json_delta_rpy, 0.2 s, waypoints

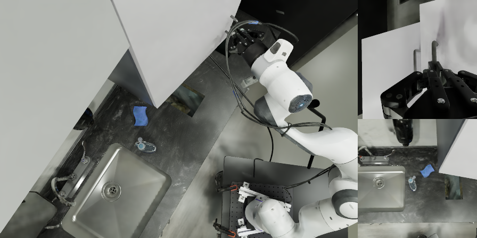R 289 -696 602, 45 -81 -37, 88 48 2, 9. Camera 447 -248 1410, 1 -16 -99, -100 -7 0

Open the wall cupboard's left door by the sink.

{"arm": {"position": {"x": -56.4, "y": 67.3, "z": -0.1}, "rotation": {"roll": -1.1, "pitch": 1.0, "yaw": -11.9}, "grip": 0.00}}
